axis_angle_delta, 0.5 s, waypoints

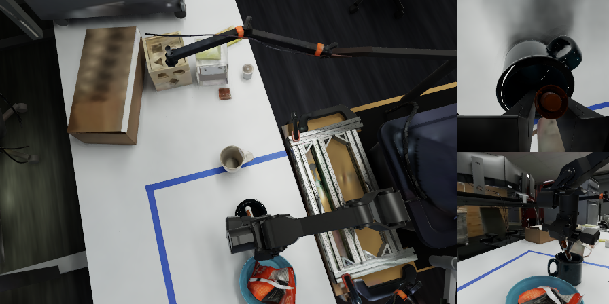R 320 -59 131, 9 -22 -97, 97 -21 13, 13. Camera 403 -43 1078, -7 -25 -96, -96 27 0

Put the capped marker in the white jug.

position: 0.1 0.0 5.3; rotation: 0.38 -0.29 -0.88 1.2; gripper: 0.7
